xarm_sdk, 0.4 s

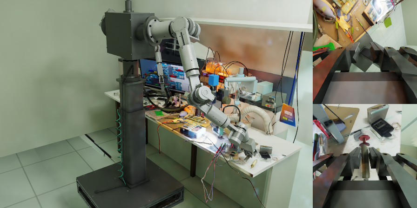R 460 -673 47, 61 21 -77, 25 -97 -6, 18. L 401 113 269, -17 -46 -87, -57 -67 46, 26. Base. Camera -861 -1522 907, 56 76 -34, 81 -59 0
right.set_servo_cartesian([460.1, -672.6, 46.6, -175.2, -39.7, 11.6])
right.set_gripper_position(210)
left.set_servo_cartesian([401.1, 112.9, 269.4, 152.0, -8.4, -36.0])
left.set_gripper_position(295)
base.move(0.0, 0.0, 0.0)

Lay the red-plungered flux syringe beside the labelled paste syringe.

right.set_servo_cartesian([460.4, -672.5, 44.6, -175.2, -39.7, 11.6])
right.set_gripper_position(137)
left.set_servo_cartesian([401.3, 113.1, 269.3, 152.0, -8.5, -36.0])
left.set_gripper_position(287)
